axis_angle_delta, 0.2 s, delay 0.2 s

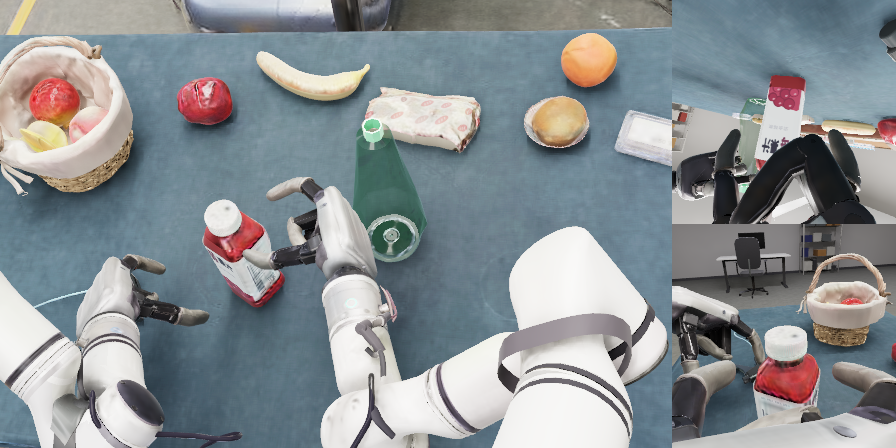R 403 22 178, 18 98 -11, 98 -19 -4, 70, tips -9 84 131, -21 142 148, -25 71 85, -41 83 72, -57 78 64. L 353 141 99, 59 -65 -48, 67 72 -16, 91, tips 36 72 132, 54 154 138, 39 76 68, 54 84 58, 67 81 46. Camera -5 -202 885, 50 17 -85, 9 -99 -14

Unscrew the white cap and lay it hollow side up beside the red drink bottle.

right position: 0.0 0.0 0.0; rotation: 0.17 0.73 -0.66 0.1; gripper: 6.8; thumb: 0.0 0.0 0.0; index: 0.0 0.0 0.0
left position: 0.0 -1.5 -0.2; rotation: -0.77 -0.47 0.44 7.4; gripper: 9.7; thumb: 0.0 0.1 0.0; index: 0.0 -0.1 0.0
